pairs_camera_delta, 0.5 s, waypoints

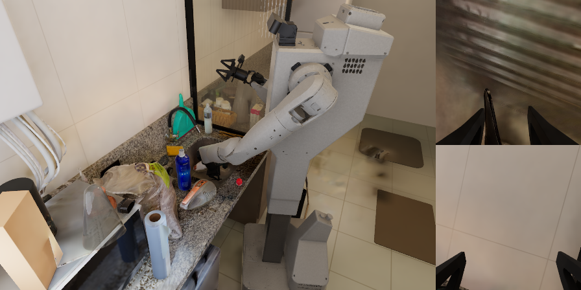R 15 -423 1459, -93 -37 -5, 25 -72 65, 89. L 3 203 1737, 43 70 57, -13 67 -73, 41. Camera 1244, 0 -83 -56

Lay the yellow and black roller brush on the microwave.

R: position x=+0 y=+0 z=+0 rotation rx=+0.1 ry=-0.1 rz=+0.0 grip=+1 | L: position x=+68 y=-105 z=-95 rotation rx=+9.7 ry=-6.4 rz=-2.6 grip=+6
